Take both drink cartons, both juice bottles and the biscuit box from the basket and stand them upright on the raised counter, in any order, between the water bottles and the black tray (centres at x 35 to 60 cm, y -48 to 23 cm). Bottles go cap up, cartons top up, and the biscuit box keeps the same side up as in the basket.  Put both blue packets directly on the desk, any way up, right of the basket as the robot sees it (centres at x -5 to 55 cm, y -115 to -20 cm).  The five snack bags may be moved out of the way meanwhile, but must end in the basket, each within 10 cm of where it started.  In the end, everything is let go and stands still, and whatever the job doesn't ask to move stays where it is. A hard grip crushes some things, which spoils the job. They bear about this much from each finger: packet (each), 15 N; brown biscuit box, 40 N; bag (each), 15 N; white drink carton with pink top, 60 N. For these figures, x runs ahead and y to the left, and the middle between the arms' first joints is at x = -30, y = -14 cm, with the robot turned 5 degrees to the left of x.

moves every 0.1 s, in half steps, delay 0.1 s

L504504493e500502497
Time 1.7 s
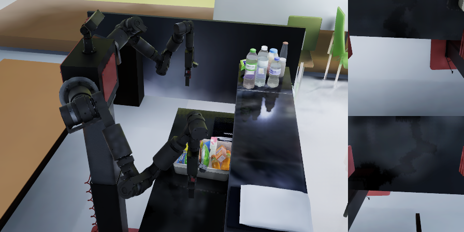C534 R520788529501600501486501401086e469755509 L523788754499600501486501401087e487759786

L516518472497498497500e498506493
L532538446495494496500e494510485
L549554423495494493500e495514478
L560570409495494491500e492516472
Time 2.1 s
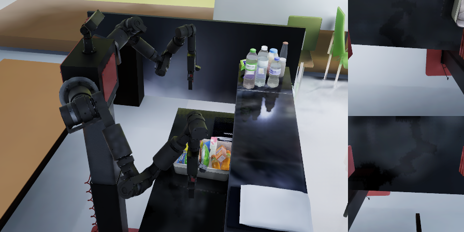C534 R520788529501600501486501401086e469755509 L532796742505600498490499400087e486761782

L568582400496494486500e489520467
L573590394497496482500e485522464
L574594393497500479500e484522463
L571594393499504476500e482522462
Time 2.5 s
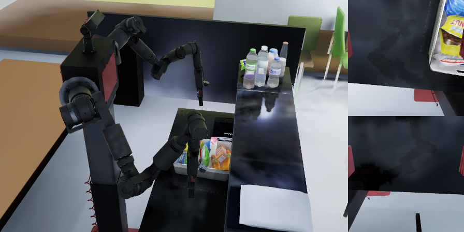C534 R520788529501600501486501401086e469755509 L549815721520598497493498400087e484765776

L564586395501508474500e484520460
L552576397501514474500e481520463
L540562406499516476500e483516467
L528548417498514480500e486514473
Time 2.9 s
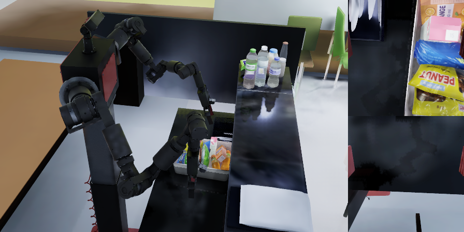C534 R520788529501600501486501401086e469755509 L560828703536593495484500401087e481768770

L517534433499512486500e490510478
L506520458499508492500e493506486
L498508483e497504495
L495502493
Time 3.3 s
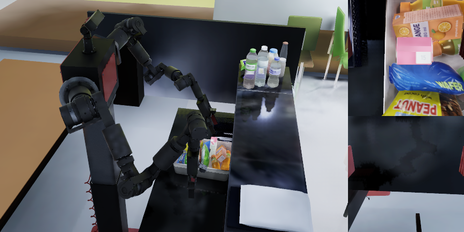C534 R520788529501600501486501401086e469755509 L563833695543590493479502402087e480770767

L497500495
L497500495
L497500495
hold
hold
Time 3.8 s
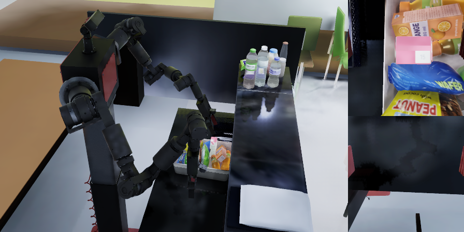C534 R520788529501600501486501401086e469755509 L562833694542590492479502402087e479770766

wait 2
L498510499500500500495
L497520497500500500495
L497524497500500500495
L497524497500500500494
L495524496500500500492
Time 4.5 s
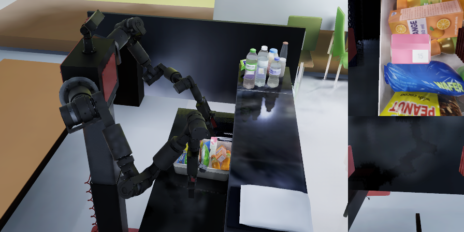C534 R520788529501600501486501401086e469755509 L562838693542590492479501402079e478771766

L495524496500502500495
L497524497502502501493
L497524497
L498524496500500500495
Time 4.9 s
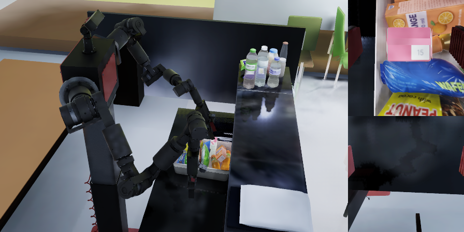C534 R520788529501600501486501401086e469755509 L561842693542590492479502402071e477771766

L495524496500500500495
L497522497500500500494
L498522499500500500495
L500522500
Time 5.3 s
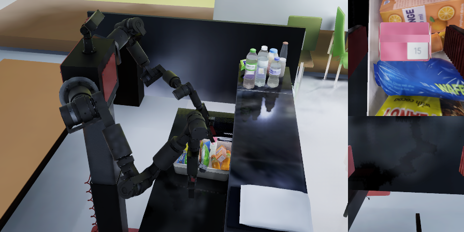C534 R520788529501600501486501401086e469755509 L561847692542590492479501402064e476772765

L500522500
L499520502
L499520502
L500522500500500500495
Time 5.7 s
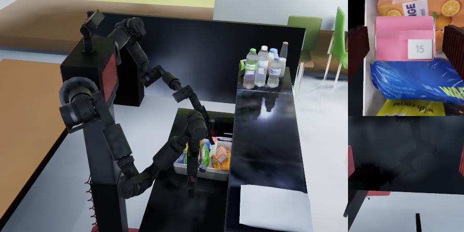C534 R520788529501600501486501401086e469755509 L561851692542590492479501402064e475772765

L500522500500500500495
L498512499500500500490
L500504500500500500490
L500500500500500500490
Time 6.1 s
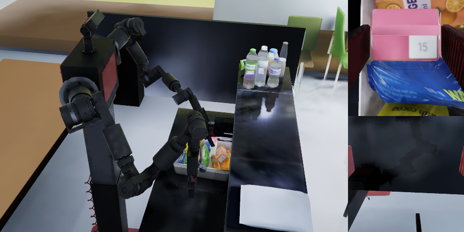C534 R520788529501600501486501401086e469755509 L561854692542590492479501402051e474773765

L500500500500500500490
L500500500500500500490
L499500502500500500490
L500500500500500500490
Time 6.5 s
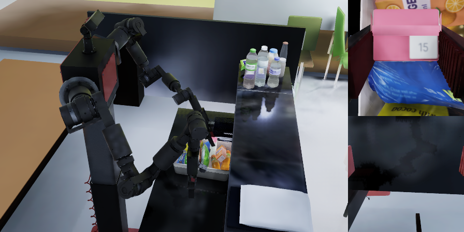C534 R520788529501600501486501401086e469755509 L561854692542590492479501402044e474773765

L500500500500500500490
L500500500500500500495
L500500500500500500495
L500488500500500500495
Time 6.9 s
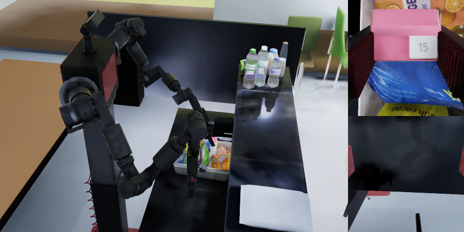C534 R520788529501600501486501401086e469755509 L561854692542590492479501402044e474773765

L500476500500500500505
L500478500
L503476500
L501472498
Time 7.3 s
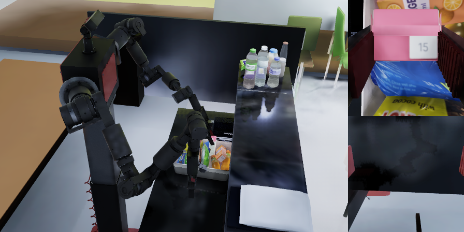C534 R520788529501600501486501401086e469755509 L560850692541591492479501402044e475772765

L501476498
L501476498
L502472501
L503476500
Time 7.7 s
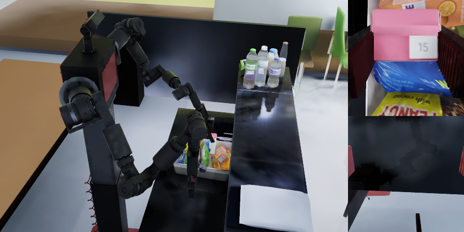C534 R520788529501600501486501401086e469755509 L560845692541591492479501402044e476772765

L501476498
L500472500
L503476500
L503476500
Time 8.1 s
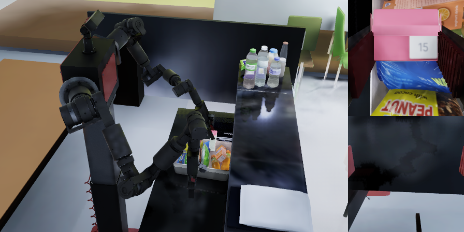C534 R520788529501600501486501401086e469755509 L560840692541591492479501402044e477771765

L501472498
L501478498
L501488498
hold
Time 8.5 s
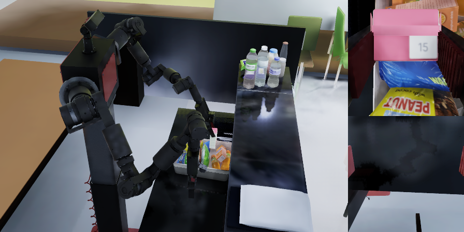C534 R520788529501600501486501401086e469755509 L560836692542591492479501402044e478771765

hold
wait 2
L507488501e510496498
L525456498e535482490
L545410493502496501500e565462479
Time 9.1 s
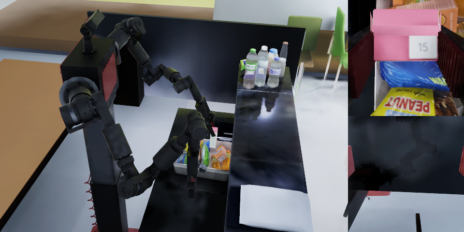C534 R520788529501600501486501401086e469755509 L562833692541591493479502402044e483767764

L559366489502494501500e592440468
L561328489499496502500e605420465
L553300492499496502500e605402465
L537286497e600386464
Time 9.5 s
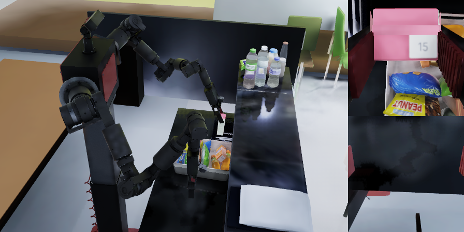C534 R520788529501600501486501401086e469755509 L573795691539592495483502402044e502750757

L519282503498502499500e588380469
L504294511e571382474
L493322515500504500500e555392478
L487366515e536414485
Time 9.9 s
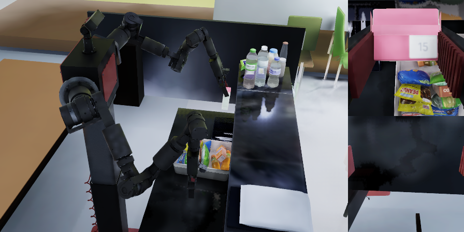C534 R520788529501600501486501401086e469755509 L573756693538592494480502402044e516731753

L491416508e519446493
L497466503e507480498
L500492500
hold
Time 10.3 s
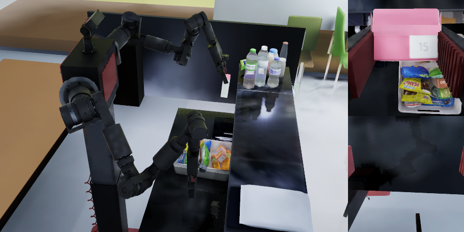C534 R520788529501600501486501401086e469755509 L572749694538592494480501402044e519723751

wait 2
L511500499e502496501
L544502495e505484504
L583504494500500497500e508470506
L611504504e509462511
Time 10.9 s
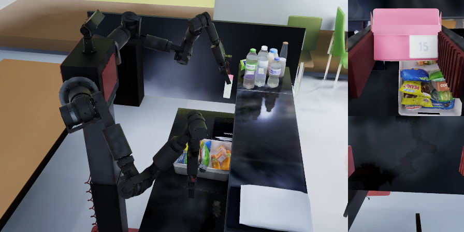C534 R520788529501600501486501401086e469755509 L584750693539592493479502402044e520719752

L620502519498496496500e509460511
L608500527497494495500e507466511
L572498523498496496500e505478507
L528498513e502490501
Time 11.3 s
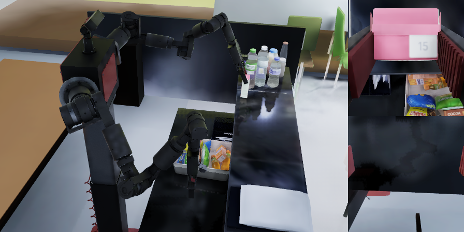C534 R520788529501600501486501401086e469755509 L602750697541591493482501402044e521714754

L506500502
hold
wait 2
L500508500
L500516500
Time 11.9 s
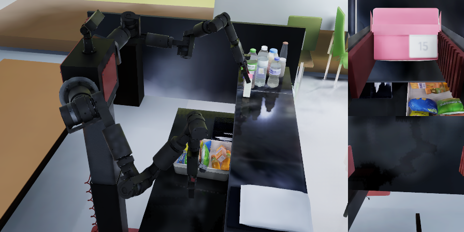C534 R520788529501600501486501401086e469755509 L603750697542591493482501402044e521714754

L500516500
L500520500
L500516500
L499510502
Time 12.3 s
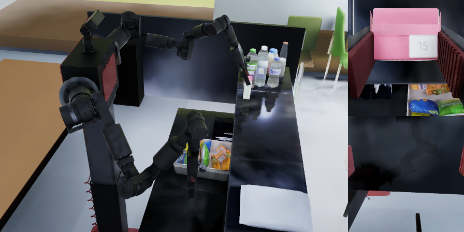C534 R520788529501600501486501401086e469755509 L603754698542591493482501402044e521716755

L500504500500500500522
L500502500500500500522
L500500500500500500517
L500500500500500500505
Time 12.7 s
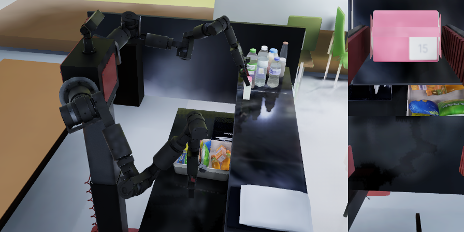C534 R520788529501600501486501401086e469755509 L603754698542590493482501402064e521716755

hold
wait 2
L500488500
L500476500
L500480500
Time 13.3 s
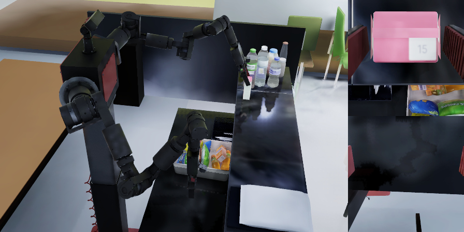C534 R520788529501600501486501401086e469755509 L603752697542590493482501402064e521715754

L500478500
L500474500
L501478498
L501478498500500500495
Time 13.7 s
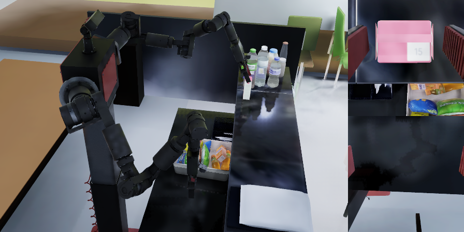C534 R520788529501600501486501401086e469755509 L603748697542590493482501402064e521712753

L500474500500500500495
L500478500500500500495
L500490500
hold
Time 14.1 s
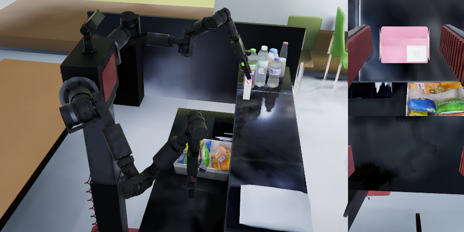C534 R520788529501600501486501401086e469755509 L603744697542590493482501402059e522710752

hold
hold
L494500498503506500500e500502503
L482500493508520496500e498504514
L466504490515540494500e497508529
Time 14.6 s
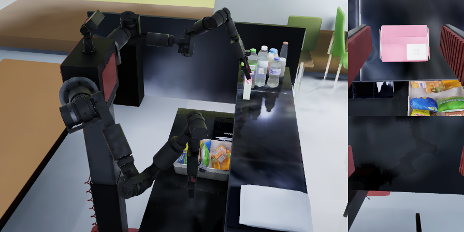C534 R520788529501600501486501401086e469755509 L601743696543590492475504403059e522710754

L451510490521556494500e496512539
L434518492525564495500e496512546
L423524493528568495500e493510549
L419532500528566495500e493510549
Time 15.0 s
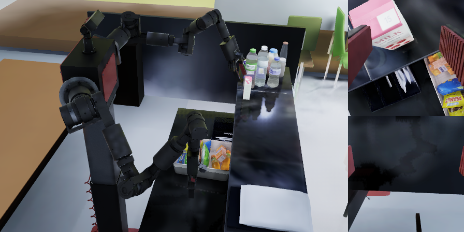C534 R520788529501600501486501401086e469755509 L585747693542590488430524433059e521712763

L421536504527560496500e491508545
L434532507521548500500e493504533
L460520508513528500500e496502520
L483508504506508499500e499502507
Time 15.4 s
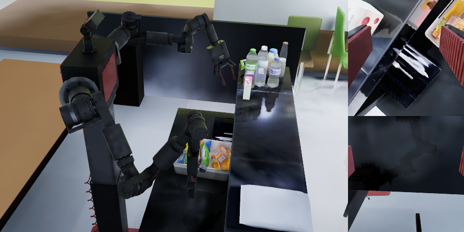C534 R520788529501600501486501401086e469755509 L574753694539591488414532460059e520713768

L496502502
hold
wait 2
L501508498499502502500e499502502
L498526493501508506500e499510502
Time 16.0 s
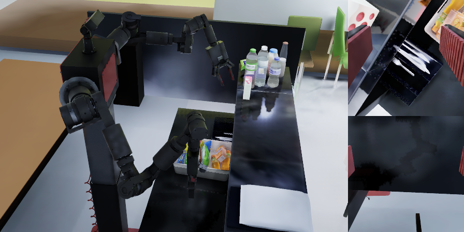C534 R520788529501600501486501401086e469755509 L574754694538592489413532462059e519714769

L493554486502516510500e496520499
L488578480503520513500e493530499
L482600475502524517500e490536499
L476618472502530520500e489542501
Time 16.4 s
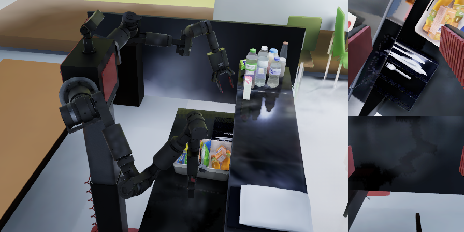C534 R520788529501600501486501401086e469755509 L572768690529595485406525476059e518719770

L471632476499532520500e485548503
L465640479497532519500e479554506
L460648482496532520500e478556505
L456648484493530518500e475556505
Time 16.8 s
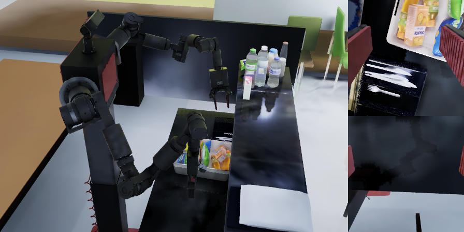C534 R520788529501600501486501401086e469755509 L564800685509597477401510504059e513730770

L454644493492526516500e471556510
L453640500491524514500e470552508
L455632504491522511500e470548508
L457618508492518509500e471542507
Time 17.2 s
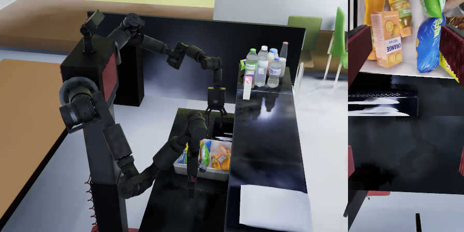C534 R520788529501600501486501401086e469755509 L555828685496595471403503523059e508740772

L460602511494514508500e474536507
L467582509495512503500e476530506
L475562508496508502500e482522506
L484536507e489514504
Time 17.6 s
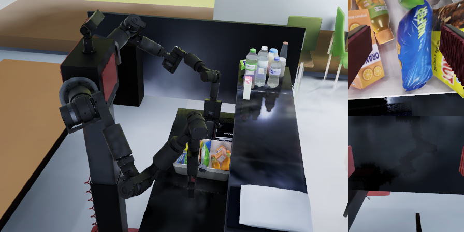C534 R520788529501600501486501401086e469755509 L550843686491594468405502531059e504745773

L495514503e496506502
L497502500
L498500499
hold
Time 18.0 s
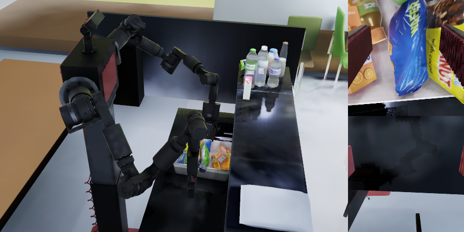C534 R520788529501600501486501401086e469755509 L548845687491594468405501531059e503747773

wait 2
L500508500
L502518501500502500500
L500522500499502502495
L500522500499502502495
L499522502500502500495
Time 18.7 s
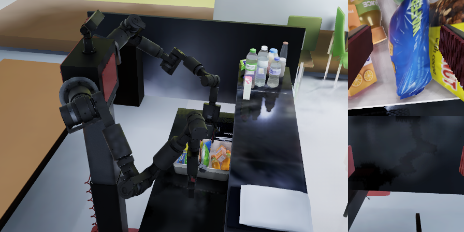C534 R520788529501600501486501401086e469755509 L549849687490594467405501533054e503748772

L499522502500500500495
L500522500500500500495
L500522500500502500495
L499524502
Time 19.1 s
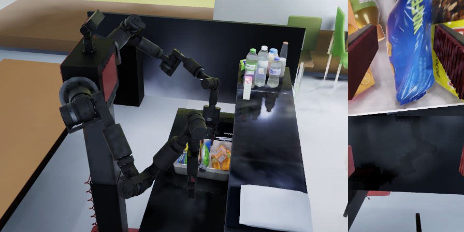C534 R520788529501600501486501401086e469755509 L549853687490594467406502533049e502749770

L500528500
L498518499
L498518499
L500524500
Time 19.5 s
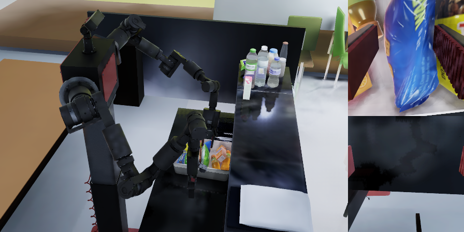C534 R520788529501600501486501401086e469755509 L549857687490594467406502534049e502750768

L497516500
L498514499
L500520500
L500522500
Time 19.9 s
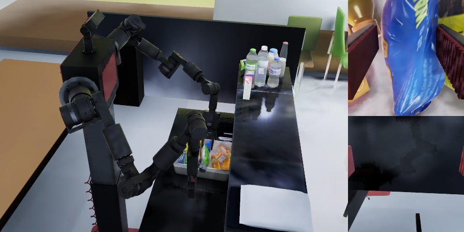C534 R520788529501600501486501401086e469755509 L549861687490594467406502534049e501751766

L498522499
L497512500500500500495
L494502501500500500495
L496500502500500500495
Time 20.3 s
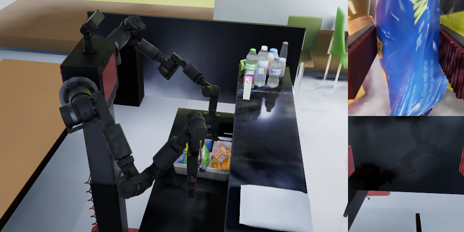C534 R520788529501600501486501401086e469755509 L548864687490594467406501534044e500752765

L496500502500500500495
L495500503500500500495
L495500503500500500495
L499500502502500501495
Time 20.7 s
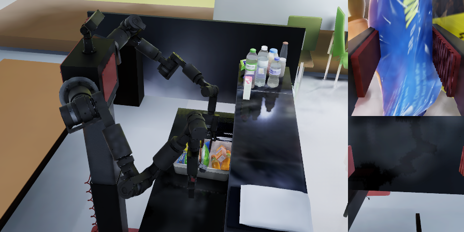C534 R520788529501600501486501401086e469755509 L547864687489594467406501534038e500753766

L500500500500500500495
L500500500500500500495
L500500500500500500495
L500500500500500500495
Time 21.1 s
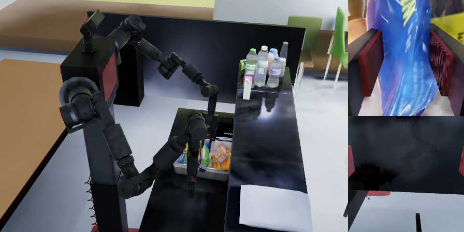C534 R520788529501600501486501401086e469755509 L547864687489594467406501534031e500752766

L499500502500500500495
L500500500500500500495
L500500500500500500495
L500500500500500500495
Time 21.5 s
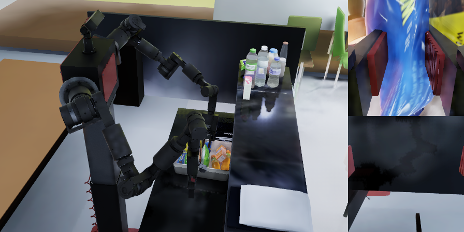C534 R520788529501600501486501401086e469755509 L547864687489594467406501534025e500753766

L500500500500500500495
L500500500500500500495
L500500500500500500495
L500500500500500500495
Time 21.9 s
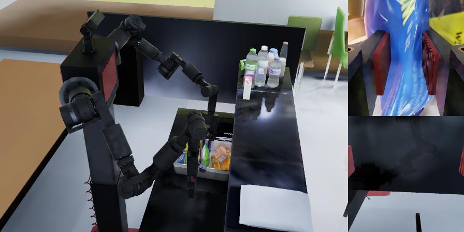C534 R520788529501600501486501401086e469755509 L547864687489594467406501534021e500752766

L500500500500500500495
L500488500500502500508
L500476500500506500500
L499472502500506500500
